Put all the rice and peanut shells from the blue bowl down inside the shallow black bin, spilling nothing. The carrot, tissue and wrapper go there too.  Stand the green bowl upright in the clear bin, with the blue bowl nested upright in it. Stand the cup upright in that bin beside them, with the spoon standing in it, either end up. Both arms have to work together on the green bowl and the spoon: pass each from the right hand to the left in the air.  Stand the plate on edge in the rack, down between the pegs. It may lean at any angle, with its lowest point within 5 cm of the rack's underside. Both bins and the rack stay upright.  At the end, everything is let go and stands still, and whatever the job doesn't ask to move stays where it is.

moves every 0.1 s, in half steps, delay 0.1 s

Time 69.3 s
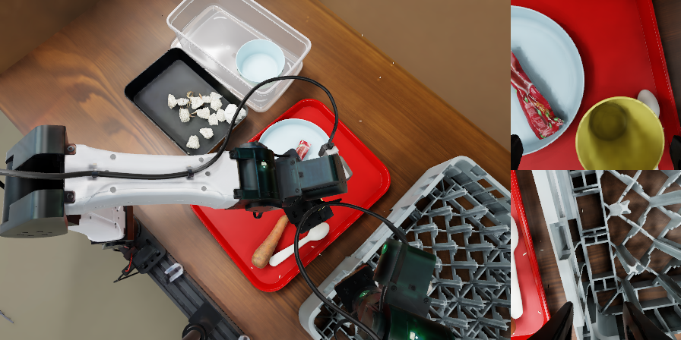C574 R549657241514599509553501415033 L529661287541590515546494411094

L517502483513500498500
L515502484513500498500
L510504487511500500500
L507502493511500500500
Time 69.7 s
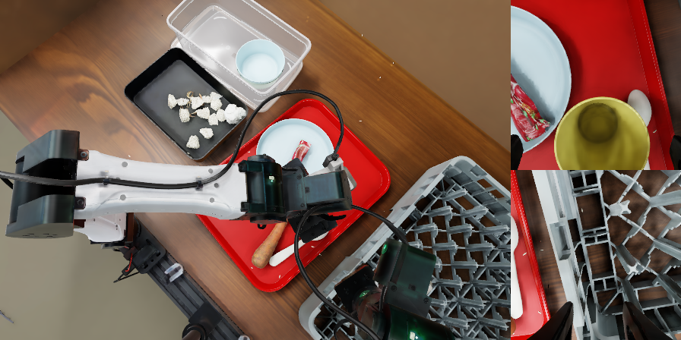C574 R549657241514599509553501415033 L531662284542589517545496411094

L504504499510500501500
L503510500510500501500
L501514501510500501500
L499516501511500503500
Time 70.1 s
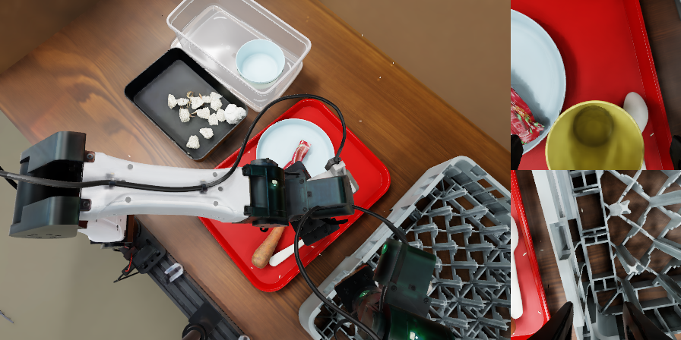C574 R549657241514599509553501415033 L532663283542589517545495411094

L494516500510500504500
L494510500510500504500
L494506500509500503500
L497504500510500501500
